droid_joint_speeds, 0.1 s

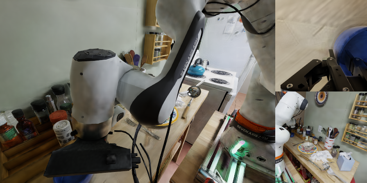R joints 17 31 41 -121 -43 149 121, 317 520 39, 10 13 -99, 55 82 16, 23. Camera 88 566 408, 63 -63 -46, -69 -72 4

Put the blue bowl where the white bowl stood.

[-0.01, -0.01, 0.00, -0.02, 0.00, 0.02, 0.00, 1.00]
